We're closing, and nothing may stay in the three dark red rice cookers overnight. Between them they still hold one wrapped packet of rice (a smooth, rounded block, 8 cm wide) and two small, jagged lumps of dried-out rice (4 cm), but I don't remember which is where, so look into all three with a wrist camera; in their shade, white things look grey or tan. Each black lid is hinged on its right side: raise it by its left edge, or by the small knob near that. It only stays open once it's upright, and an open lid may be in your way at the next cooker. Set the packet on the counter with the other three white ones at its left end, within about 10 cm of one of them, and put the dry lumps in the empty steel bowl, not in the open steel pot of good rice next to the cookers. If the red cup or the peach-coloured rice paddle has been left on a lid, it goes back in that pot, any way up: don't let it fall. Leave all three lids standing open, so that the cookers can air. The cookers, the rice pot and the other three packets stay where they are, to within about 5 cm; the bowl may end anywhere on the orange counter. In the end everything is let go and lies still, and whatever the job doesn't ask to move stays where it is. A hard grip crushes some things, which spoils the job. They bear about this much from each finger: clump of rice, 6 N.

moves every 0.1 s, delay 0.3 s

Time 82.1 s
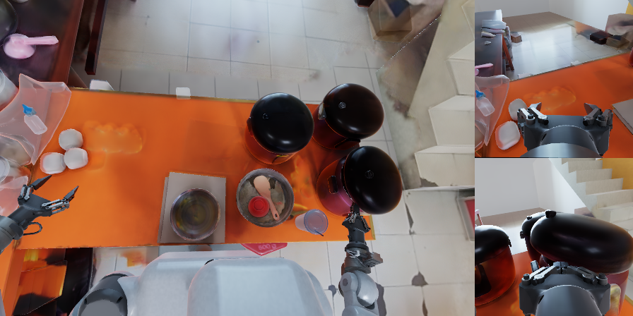C571 R642710279528531591594509468000e590644135 L392707291527555579594503465089e396678150

R500498501
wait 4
R509487504496495494500
R518474509493490488500
R527463509490488483500
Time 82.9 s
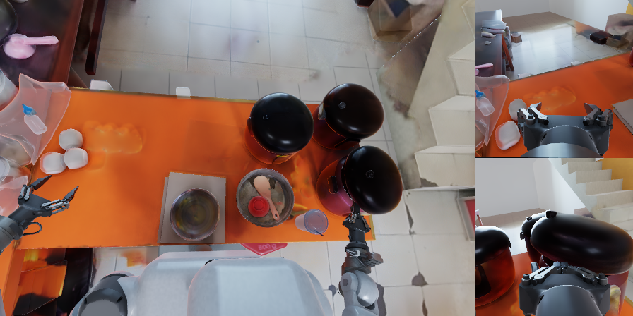C571 R642710280528530591594509468000e590643135 L392707291527555579594503465089e396678150

R530460506489487481500
R532459502488486480500
R533461499488487480500
R537463499488487480500
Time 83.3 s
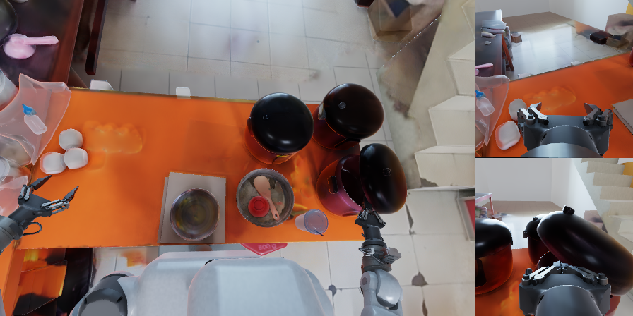C571 R646701282521535591598493480000e593637138 L392707291527555579594503465089e396678150

R538467499488487481500
R541470500489487481500e521486518
R541474500489487481500e523489520
R543478501489488481500
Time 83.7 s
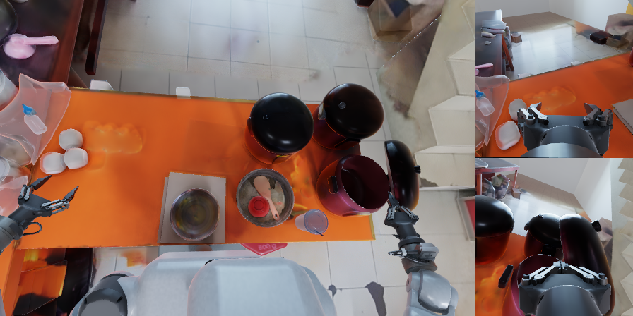C571 R657685283513544589593464504000e596626143 L392707291527555579594503465089e396678150

R543481501488487482500
R539486501490489484500
R537490501491491486500
R532495501491491488500
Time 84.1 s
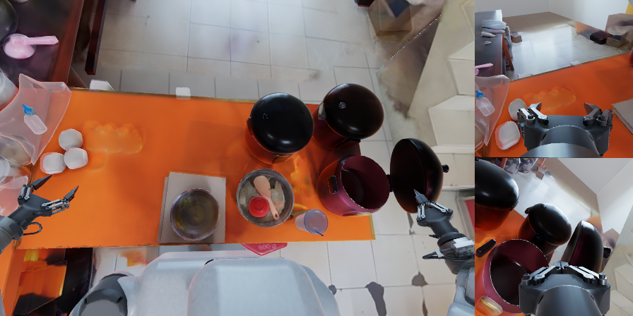C571 R673674283508556582573440533000e605620152 L392707291527555579594503465089e396678150

R533496501492491488500
R530498500493492489500
R528498500493493490500
R516500501496497494500
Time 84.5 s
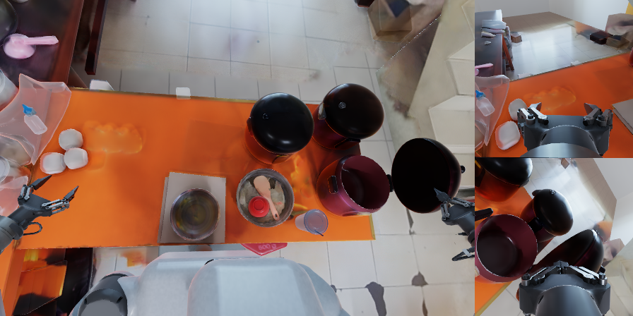C571 R686669284508564576552432551000e613616162 L392707291527555579594503465089e396678150

R507501501e505505502
R502503499e503506499
R501502500
R501502499
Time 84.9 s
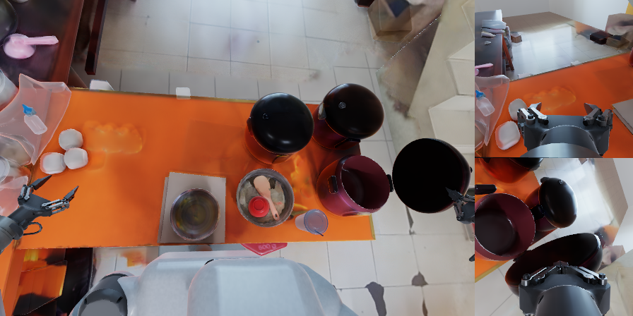C571 R694668284510568573539430560000e618616167 L392707291527555579594503465089e396678150

R501503499
R501502499
R501502499
hold
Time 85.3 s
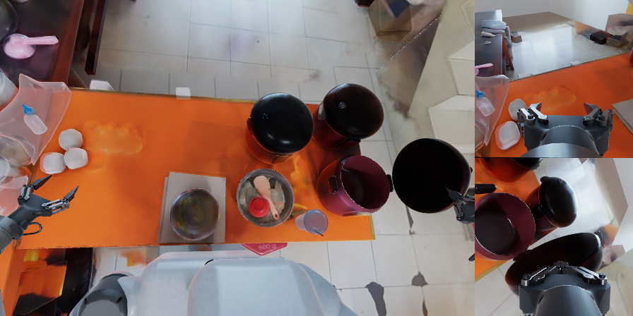C571 R694668284510568573539430560000e618617167 L392707291527555579594503465089e396678150

hold
hold
hold
R483504502501500501500
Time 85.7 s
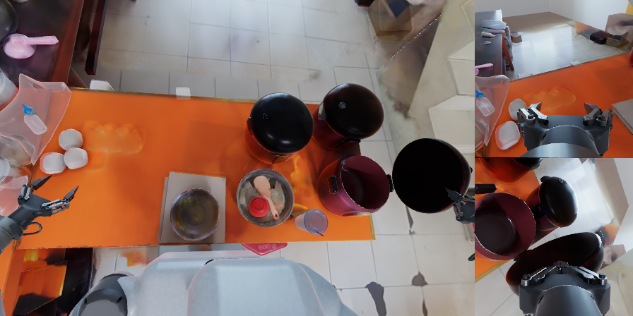C571 R695668284510568573540430560000e618617166 L392707291527555579594503465089e396678150

R465508503502501502500
R453516514509502506500
R451521525517503510500
R452528531521504514500
R457528534523504515500
R458529536522505516500e510547487
